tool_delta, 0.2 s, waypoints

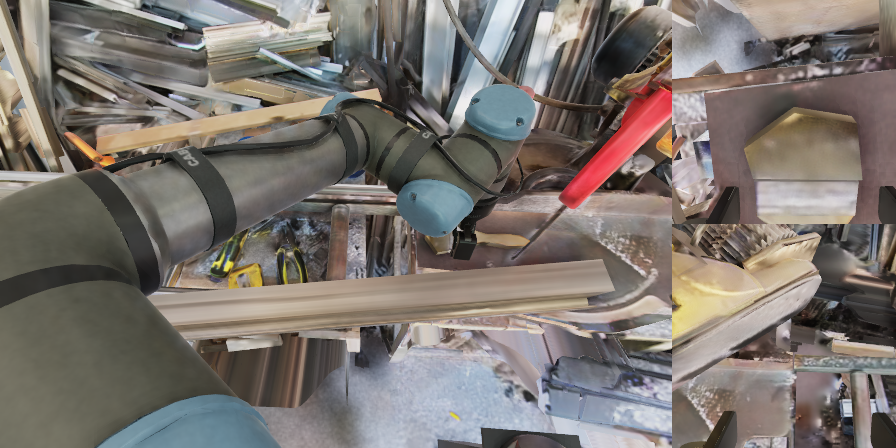R 698 339 259, 2 88 47, 100 0 -5, 87. L 201 639 313, 5 100 -1, 16 0 99, 87. Camera 752, -4 88 47, 100 4 0

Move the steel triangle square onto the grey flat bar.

R500500500 L499499477499500500501
